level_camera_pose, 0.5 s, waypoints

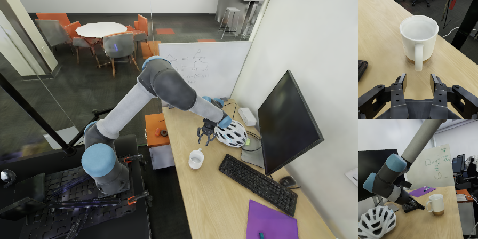R 202 810 544, -30 71 -64, -91 0 43, 40. Camera 913, 4 74 68, 100 -5 0
R551703386470571436409500543040

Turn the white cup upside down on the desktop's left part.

R545713374470571436409500542040
